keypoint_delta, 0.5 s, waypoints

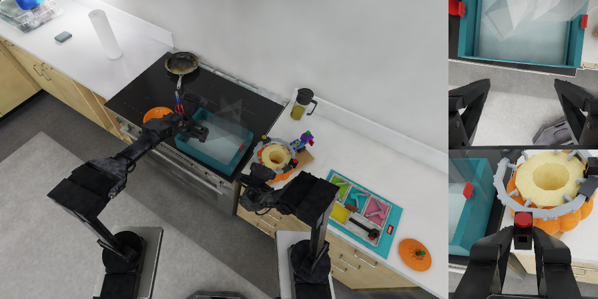R 148 898 423, 30 55 78, 90 11 -43, 22. L -108 778 536, 21 88 43, 90 -1 -43, 78. Camera 1082, 1 86 51, 100 -1 0

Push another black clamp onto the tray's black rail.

R717461473463581416421581431 L500500500504500498496500502
